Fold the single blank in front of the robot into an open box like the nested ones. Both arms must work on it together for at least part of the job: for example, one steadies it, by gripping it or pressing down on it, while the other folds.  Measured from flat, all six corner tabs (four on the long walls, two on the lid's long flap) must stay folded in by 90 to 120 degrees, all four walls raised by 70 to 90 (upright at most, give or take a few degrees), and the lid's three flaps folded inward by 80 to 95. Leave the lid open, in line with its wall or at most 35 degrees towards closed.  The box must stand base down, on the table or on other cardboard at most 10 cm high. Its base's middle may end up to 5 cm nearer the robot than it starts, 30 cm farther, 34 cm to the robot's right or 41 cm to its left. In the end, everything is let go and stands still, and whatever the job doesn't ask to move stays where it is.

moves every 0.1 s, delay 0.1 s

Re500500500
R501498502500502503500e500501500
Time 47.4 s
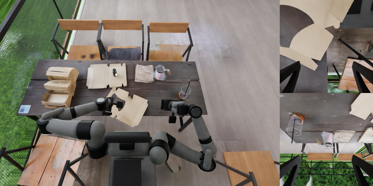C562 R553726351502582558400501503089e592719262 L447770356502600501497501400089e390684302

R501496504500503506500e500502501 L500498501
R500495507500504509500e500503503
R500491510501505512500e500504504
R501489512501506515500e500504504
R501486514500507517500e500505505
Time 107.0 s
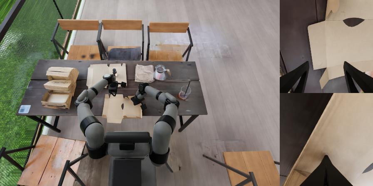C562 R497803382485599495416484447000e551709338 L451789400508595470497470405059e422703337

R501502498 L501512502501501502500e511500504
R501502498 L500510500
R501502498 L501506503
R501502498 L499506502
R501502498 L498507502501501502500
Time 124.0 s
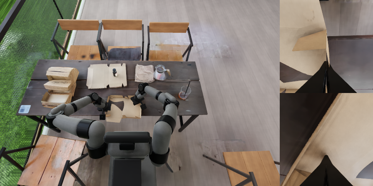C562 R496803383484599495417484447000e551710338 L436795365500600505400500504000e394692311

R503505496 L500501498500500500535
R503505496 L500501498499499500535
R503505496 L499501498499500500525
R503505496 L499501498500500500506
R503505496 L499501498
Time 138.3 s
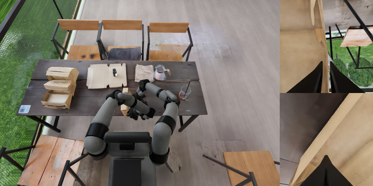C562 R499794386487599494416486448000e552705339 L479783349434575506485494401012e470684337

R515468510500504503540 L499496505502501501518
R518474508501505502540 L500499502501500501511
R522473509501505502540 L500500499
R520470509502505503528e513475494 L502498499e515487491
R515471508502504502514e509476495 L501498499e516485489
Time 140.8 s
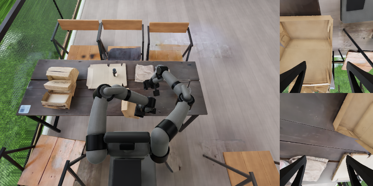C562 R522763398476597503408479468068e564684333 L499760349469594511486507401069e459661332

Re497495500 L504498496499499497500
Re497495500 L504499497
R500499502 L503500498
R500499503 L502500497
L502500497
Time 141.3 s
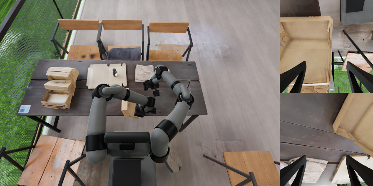C562 R521763397477597501408479467068e563683333 L499759349471595510486507401069e457661332

L502500497
L503501497
L501501497
hold
hold
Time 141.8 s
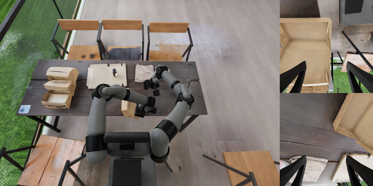C562 R521763398477597503408479468068e563683333 L500759349472596510487506401069e458660331

hold
hold
hold
hold
hold
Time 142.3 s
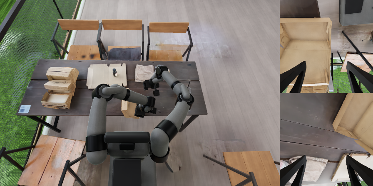C562 R521763398477597502408479468068e563683333 L500759348472595510487506401069e458660331

hold
hold
hold
hold
hold
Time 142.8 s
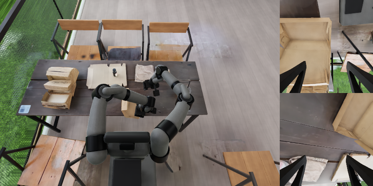C562 R521763398477597502408479468068e563683333 L500759348472595510487506401069e458660331

hold
hold
hold
hold
hold
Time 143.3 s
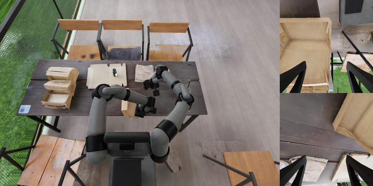C562 R521763398477597502408479468068e563683333 L500759348472595510487506401069e458660331

done
